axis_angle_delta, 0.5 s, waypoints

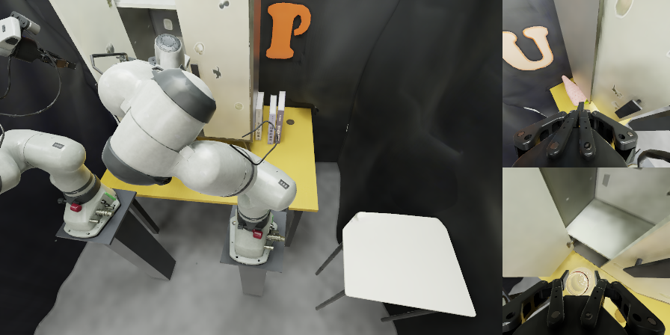R 404 63 463, 40 30 -87, 59 -81 -1, 58. L 354 419 610, 58 -37 -72, -53 -85 1, 0. Camera -384 -383 1105, 59 9 -80, 15 -99 0

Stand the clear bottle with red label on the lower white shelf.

right position: 0.8 7.7 4.8; rotation: 0.02 -0.03 1.00 7.7; gripper: 5.7
left position: 0.2 -3.5 0.6; rotation: -0.28 -0.34 -0.90 9.3; gripper: 0.0
